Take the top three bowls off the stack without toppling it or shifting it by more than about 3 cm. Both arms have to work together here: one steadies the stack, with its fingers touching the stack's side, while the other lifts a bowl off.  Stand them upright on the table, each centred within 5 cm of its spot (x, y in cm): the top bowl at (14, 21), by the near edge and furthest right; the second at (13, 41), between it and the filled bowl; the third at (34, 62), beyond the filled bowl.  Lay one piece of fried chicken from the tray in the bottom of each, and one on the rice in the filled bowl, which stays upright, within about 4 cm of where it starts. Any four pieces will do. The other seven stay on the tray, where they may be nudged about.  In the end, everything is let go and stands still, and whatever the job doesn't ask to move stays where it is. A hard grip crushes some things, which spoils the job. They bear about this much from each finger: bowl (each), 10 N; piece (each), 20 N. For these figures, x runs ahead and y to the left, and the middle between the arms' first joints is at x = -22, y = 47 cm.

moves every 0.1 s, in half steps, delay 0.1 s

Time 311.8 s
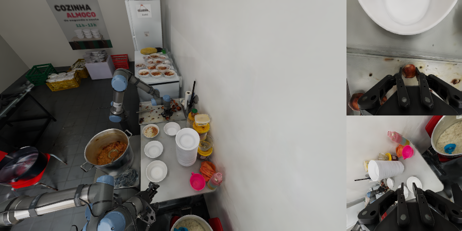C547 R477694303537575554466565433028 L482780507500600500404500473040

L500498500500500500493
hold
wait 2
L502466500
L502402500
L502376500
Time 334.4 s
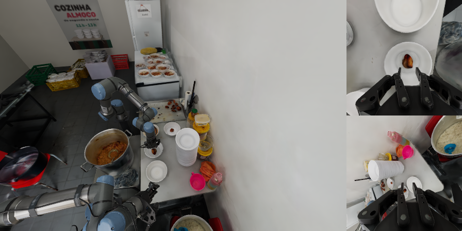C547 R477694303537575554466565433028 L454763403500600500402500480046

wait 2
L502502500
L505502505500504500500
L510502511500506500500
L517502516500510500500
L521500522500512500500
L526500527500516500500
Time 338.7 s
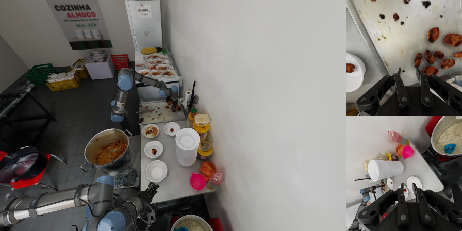C547 R477694303537575554466565433028 L503765529500600500521500598046

L496504542500518500500
L496500534500514500500
L497500528500512500500
L497502520500508500500
L499500512
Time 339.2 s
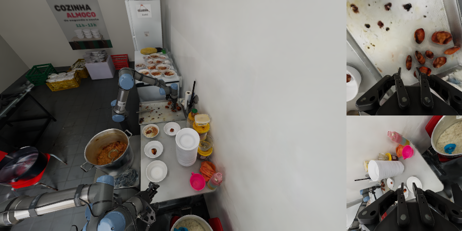C547 R477694303537575554466565433028 L502765536500600500532500595046

L501500506
hold
hold
hold
hold
L500500500500500500480
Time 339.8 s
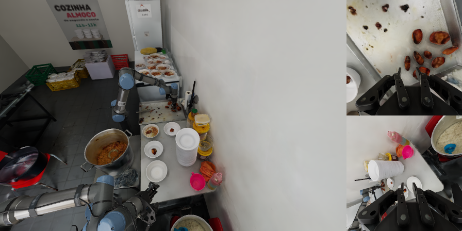C547 R477694303537575554466565433028 L502765537500600500532500595046

L500500500500500500480
L500500500500500500481
L500500500500500500494
hold
hold
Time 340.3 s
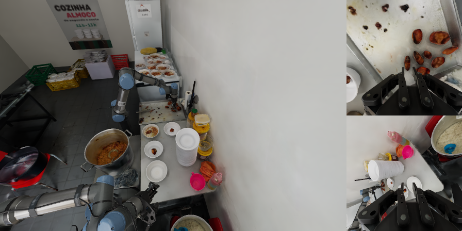C547 R477694303537575554466565433028 L502765537500600500532500595026

L500530500
L498586500
L494608499500498502500
L494570499
L498522501
hold
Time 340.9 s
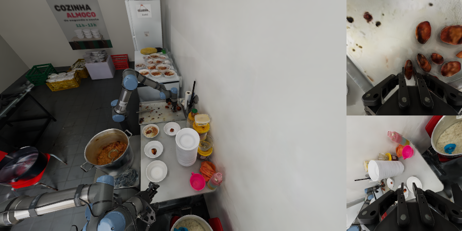C547 R477694303537575554466565433028 L501779537500600500532500595026

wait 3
L498500500500500500493
L498500500500500500493
L498500500500500500493
hold
hold
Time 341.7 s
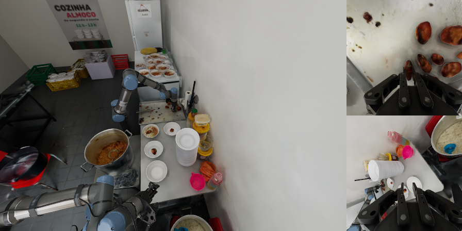C547 R477694303537575554466565433028 L501780537500600500531500595019

hold
L502466500
L502404500
L502378500
L500420500
L500476498
hold
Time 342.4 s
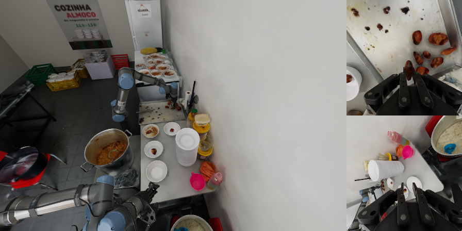C547 R477694303537575554466565433028 L501763537500600500531500595019

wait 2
L505496481500504500500
L516488428498520501500
L528476350497542503500
L528466274496562507500
L514458215496576509500
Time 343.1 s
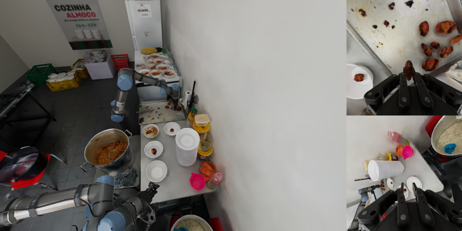C547 R477694303537575554466565433028 L505759514498600499552502586019

L484450177496584509500
L480468285497556505500
L456466283496556507500
L429462260498564510500
L434466288498556508500
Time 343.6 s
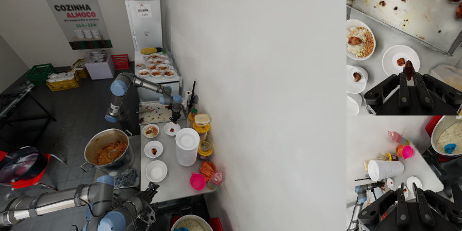C547 R477694303537575554466565433028 L500750461491600499585508552019

L422470321499550506500
L408470327499550506500
L388464300498558508500
L424480381499536506500
L465492448500516502500
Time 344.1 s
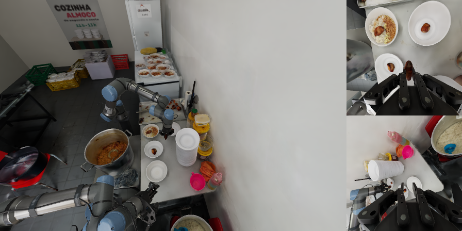C547 R477694303537575554466565433028 L478742414486599503599514508019

L492500490
L500502500
hold
hold
L500512465499510498500
L497538378496538493500
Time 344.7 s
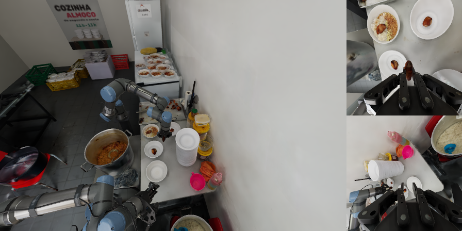C547 R477694303537575554466565433028 L477742412487599503599513506019

L482574271493570488500
L448600205490590483500
L455572304493560488500
L442566332494552490500
L453550379498538493500
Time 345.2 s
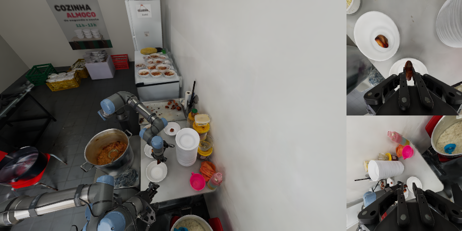C547 R477694303537575554466565433028 L470757366497600501590503457019

L457540399497532495500
L489512479500508498500
hold
hold
hold
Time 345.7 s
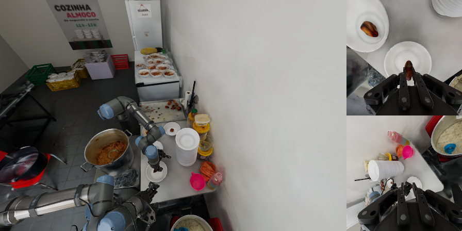C547 R477694303537575554466565433028 L465762353500600500584500445019

hold
L500536498
L501602502
L501630506
L499586506
L501528502
